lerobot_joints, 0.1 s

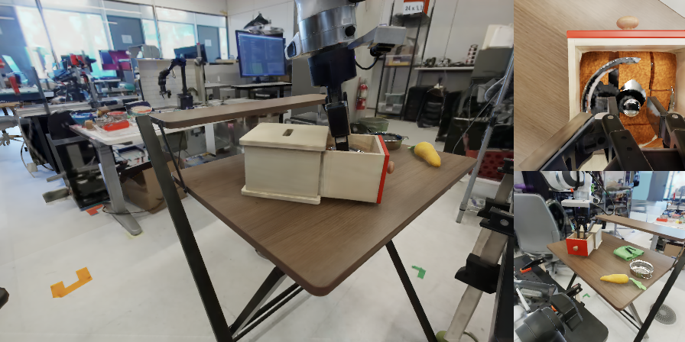R joints 40 40 -28 -102 17 125 -25, 578 143 89, -19 -11 -97, -50 87 0, 33. Camera 352 560 229, 69 -61 -38, -67 -74 -3
{"j1.pos": 40.2, "j2.pos": 39.9, "j3.pos": -28.1, "j4.pos": -102.5, "j5.pos": 16.9, "j6.pos": 125.2, "j7.pos": -25.1, "grip.pos": 38}

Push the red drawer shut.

{"j1.pos": 42.3, "j2.pos": 34.4, "j3.pos": -30.3, "j4.pos": -105.3, "j5.pos": 14.9, "j6.pos": 123.3, "j7.pos": -24.3, "grip.pos": 38}
